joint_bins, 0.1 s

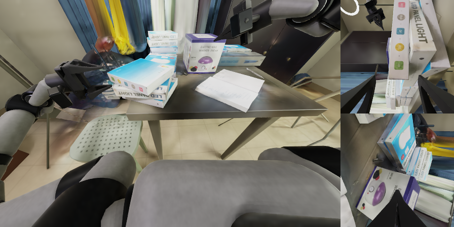R joints 31 114 91 -119 46 -11 -51, 493 -105 175, 57 65 -50, 34 37 86, 0. L joints 39 80 65 -108 47 -76 -51, 371 286 87, 35 -94 0, -1 0 -100, 62. Torso joints 201. Base. Camera 63 61 233, 70 0 -72, 1 -100 0

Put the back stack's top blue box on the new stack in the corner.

128 128 128 128 128 128 128 0 130 129 129 132 134 125 122 178 128 128 128 128
